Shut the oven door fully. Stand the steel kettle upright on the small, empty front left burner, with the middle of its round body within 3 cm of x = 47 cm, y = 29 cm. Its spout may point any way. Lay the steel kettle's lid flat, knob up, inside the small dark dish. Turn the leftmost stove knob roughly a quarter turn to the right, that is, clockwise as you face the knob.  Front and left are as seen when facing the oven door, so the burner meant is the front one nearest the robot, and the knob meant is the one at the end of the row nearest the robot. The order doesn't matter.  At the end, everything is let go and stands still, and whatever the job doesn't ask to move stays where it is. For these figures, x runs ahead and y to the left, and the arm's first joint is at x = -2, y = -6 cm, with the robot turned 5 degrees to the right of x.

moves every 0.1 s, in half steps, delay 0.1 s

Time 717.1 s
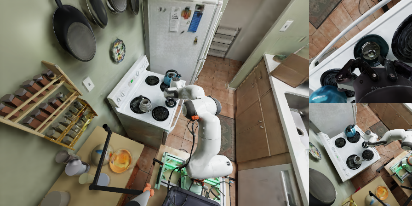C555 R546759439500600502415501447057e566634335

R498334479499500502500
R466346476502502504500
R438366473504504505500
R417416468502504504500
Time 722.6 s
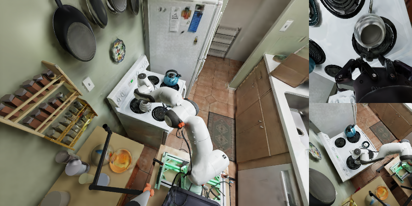C555 R466739438491598517411500454057e538643332

R490526515505494503500
R490522515505494503500
R490518515505494503500
R491518513503494502500
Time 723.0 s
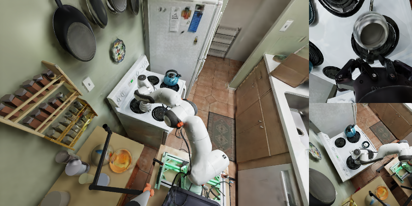C555 R466744439491598517412500453057e537646333

R491518513503494502500
R489514512503494502500
R490508510503494502500
R490504510503494502500
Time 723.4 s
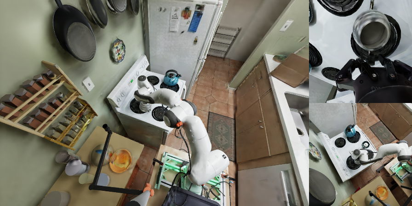C555 R466746440491598517412500453057e537648334

R493500510503494502500
R494500508503494502500
R494500508503494502500
R494502505503494502500
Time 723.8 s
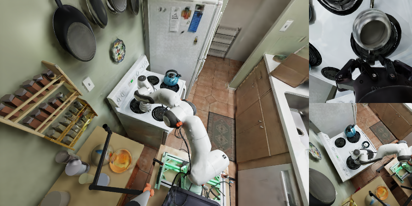C555 R465746440491598518412500453057e537649334

R495502504
hold
hold
hold
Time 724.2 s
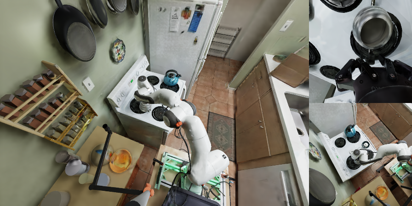C555 R464746441490598519413500451057e537649334

hold
hold
R501498498500500500460
R501500498500500500460
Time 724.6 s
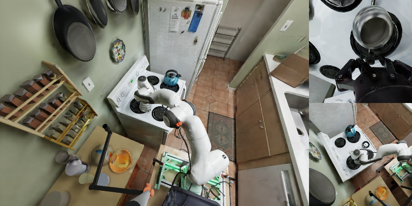C555 R464746441490598519413500451055e537649334

R501500498500500500460
R501500498500500500460
R501500498500500500465
R501500498500500500474
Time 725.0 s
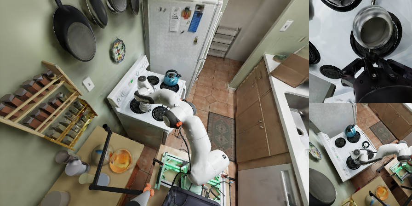C555 R464746441490598519413500451026e537649334

R502500497499502502475
R502500497499502502475
R502500497499502502475
hold
hold
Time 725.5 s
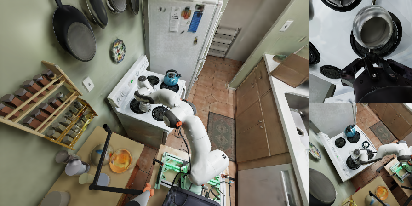C555 R464746441489598519413500451026e537649334

hold
R501500496
R501484496
R501468496
R502440494
R505412493
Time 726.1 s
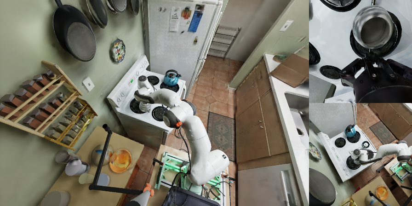C555 R464745442488597519412499452025e537648334

R522400483500494497490
R539396469498488496490
R561420452496480495490
R578444442496476495490
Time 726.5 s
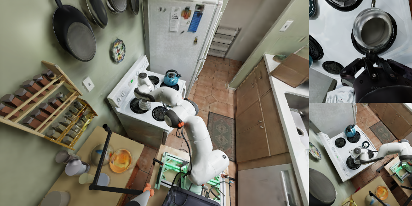C555 R466734441487597520414499448025e540641332

R589464433496474495490
R591474430500472497490
R567476444500478497490
R566474441501478498490
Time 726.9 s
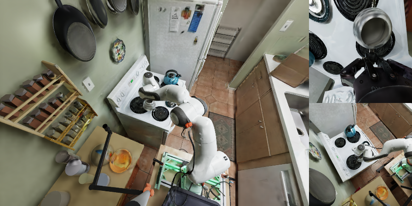C555 R478733433486598516421499439025e547631328

R567470440501476498490
R559470448503478500490
R568470445503476500490
R574470444503474500490
